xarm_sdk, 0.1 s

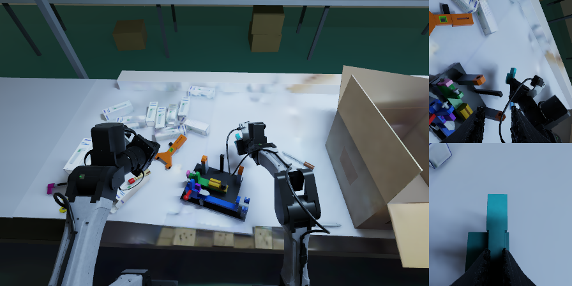R 572 -99 95, 69 26 -68, 34 -94 -2, 11. L 338 192 350, 77 -25 -58, 38 -55 74, 23. Camera -53 -8 872, 62 3 -78, 4 -100 -1
right.set_servo_cartesian([571.9, -99.2, 95.2, -178.7, -47.5, 19.1])
right.set_gripper_position(102)
left.set_servo_cartesian([338.3, 191.8, 349.6, 128.1, -19.0, 57.5])
left.set_gripper_position(209)

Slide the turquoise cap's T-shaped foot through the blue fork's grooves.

right.set_servo_cartesian([561.3, -83.9, 141.8, -183.0, -55.2, 30.9])
right.set_gripper_position(0)
left.set_servo_cartesian([330.0, 173.1, 323.8, 130.5, -12.0, 49.5])
left.set_gripper_position(218)
